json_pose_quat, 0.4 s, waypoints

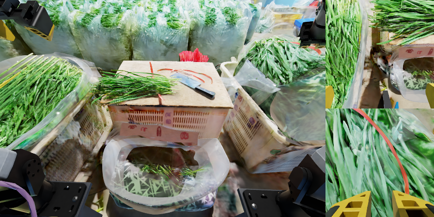R 462 -533 234, 49 -53 -69, -56 -80 22, 18. L 279 346 306, 45 -2 -89, -1 -100 2, 93. Camera -73 -1 404, 72 2 -69, 4 -100 0
{"right": {"position": [0.462, -0.533, 0.234], "rotation": [0.211, 0.889, -0.238, 0.330], "gripper": 0.018}, "left": {"position": [0.279, 0.346, 0.306], "rotation": [0.009, 0.973, -0.003, 0.232], "gripper": 0.093}}

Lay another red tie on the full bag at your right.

{"right": {"position": [0.504, -0.384, 0.163], "rotation": [0.080, 0.931, -0.055, 0.351]}}
